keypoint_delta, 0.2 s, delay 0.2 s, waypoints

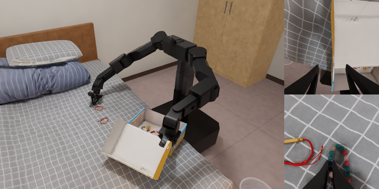R -412 1087 1447, -22 84 -49, -91 0 42, 8. L 142 860 792, -1 100 7, -86 -5 50, 50. Camera 1097, 0 56 83, 100 0 0

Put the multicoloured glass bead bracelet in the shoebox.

R520436487493499503507499497 L500500501497501500505500496
